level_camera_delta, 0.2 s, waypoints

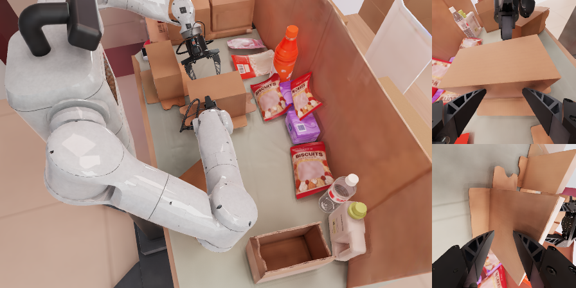R 4 863 648, 2 70 72, -31 -68 67, 38. L -29 838 789, 33 72 -62, -95 26 -20, 83. Camera 993, 0 86 51, 100 0 0

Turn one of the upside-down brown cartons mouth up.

R500480502504493499502 L498487489493499489499
